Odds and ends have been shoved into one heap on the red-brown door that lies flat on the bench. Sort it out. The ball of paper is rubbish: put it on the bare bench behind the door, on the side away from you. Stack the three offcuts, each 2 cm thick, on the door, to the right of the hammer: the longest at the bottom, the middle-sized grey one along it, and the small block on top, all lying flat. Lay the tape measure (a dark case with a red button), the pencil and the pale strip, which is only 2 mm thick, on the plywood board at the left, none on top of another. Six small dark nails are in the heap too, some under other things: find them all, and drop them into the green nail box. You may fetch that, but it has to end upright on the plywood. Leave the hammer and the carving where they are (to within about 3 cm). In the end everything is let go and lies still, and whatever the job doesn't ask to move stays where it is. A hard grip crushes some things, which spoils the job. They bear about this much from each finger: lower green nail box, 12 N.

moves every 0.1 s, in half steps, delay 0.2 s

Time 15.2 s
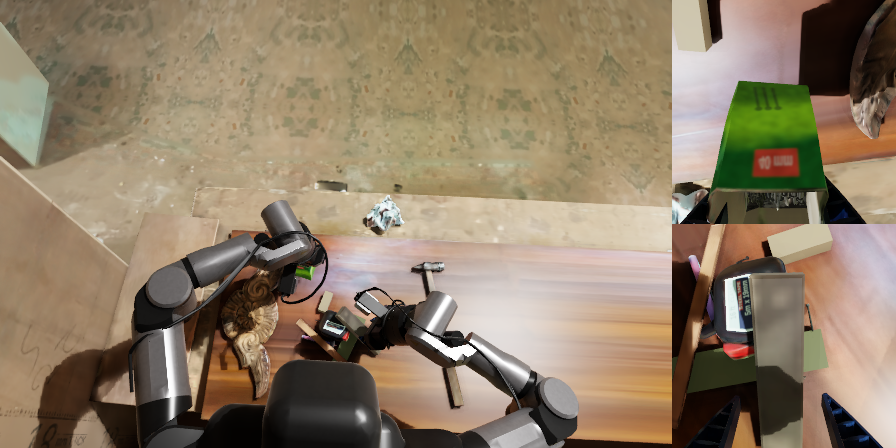C565 R526804311459590514558513581051e603738259 L489799360511598514407505537046e429717308

L494578498
L500552497
L500524500
L498512499
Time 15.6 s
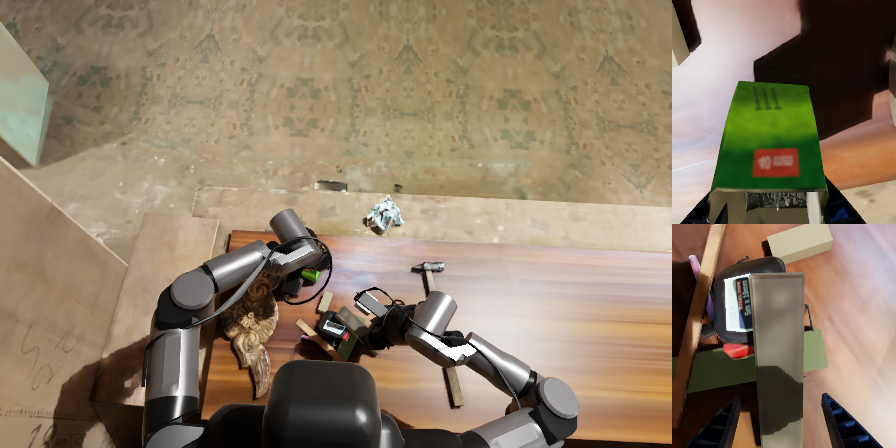C565 R526804311459590514558513581051e603738259 L491812360512598514408506540046e435724307

L500504500502502501526
L500502500502502501526
L501502498500500500516
Re503490503
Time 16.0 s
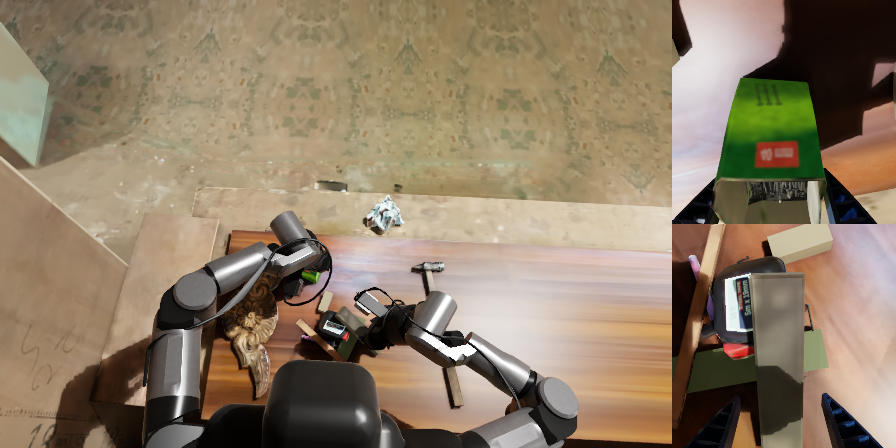C565 R526804311459590514558513581051e603738259 L491814360512598514409505540069e436725307

Re503490503
hold
hold
hold
